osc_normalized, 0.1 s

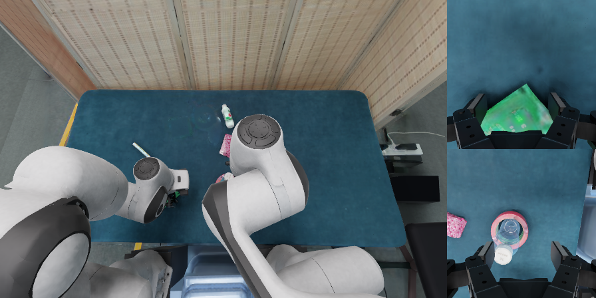R 258 -103 263, 0 0 -100, -100 1 0, 62. L 282 162 14, -1 0 -100, -100 -7 1, 66. Camera 104 -49 903, 37 0 -93, -4 -100 -2

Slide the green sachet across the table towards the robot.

[0.000, 0.000, 0.000, 0.000, 0.000, 0.000, -0.46, 0.002, -0.002, 0.000, 0.000, 0.000, 0.000, -0.56]
